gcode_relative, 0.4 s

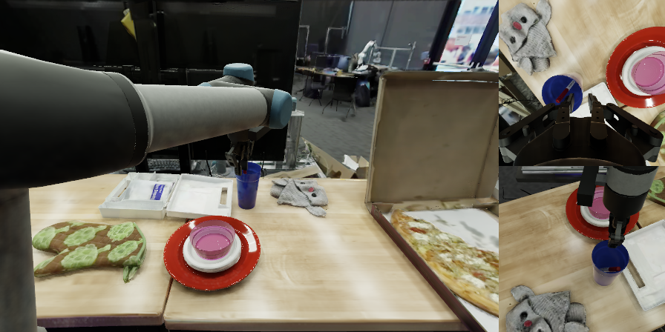R 634 7 171, 9 -1 -100, -98 17 -9, 28. Camera 2 -239 535, 84 29 -47, 35 -94 4

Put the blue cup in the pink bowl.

G91 G1 X1.4 Y-0.4 Z-10.2 A0.0 B-0.1 C-0.3 S0.0
